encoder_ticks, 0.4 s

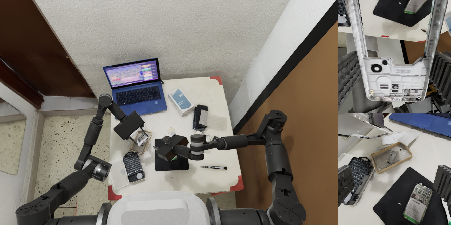R joints -27 75 7 -117 33 69 63, 382 -7 204, 43 56 -71, 67 -73 -17, 80. L joints -120 -100 114 -86 -67 119 -91, 410 98 198, -59 -58 -57, 59 -78 19, 62. Camera 60 -32 1358, 39 -2 -92, -4 -100 0
1737,2901,2123,717,2428,2839,2760,80,681,908,3341,1073,1280,3404,1016,62

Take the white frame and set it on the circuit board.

1742,2907,2091,722,2311,2724,2759,80,693,932,3232,1088,1142,3387,927,51
